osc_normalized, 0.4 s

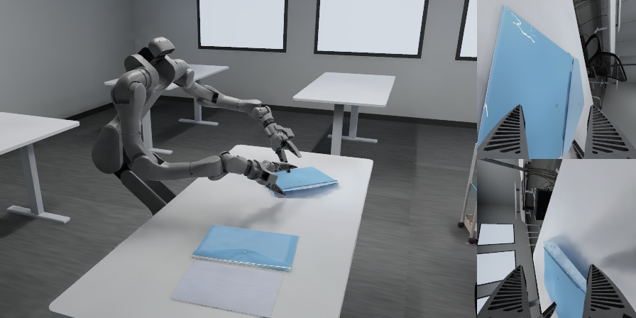R 578 83 88, 57 70 -43, -27 -33 -91, 119. L 539 333 72, 65 -49 -59, 47 -35 81, 118. Camera 982 -1666 838, -32 88 -34, 94 34 0

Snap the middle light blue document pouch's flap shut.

[0.226, 0.140, -0.013, 0.002, -0.002, 0.001, -1.00, -0.001, -0.003, -0.011, 0.000, 0.000, 0.000, -1.00]
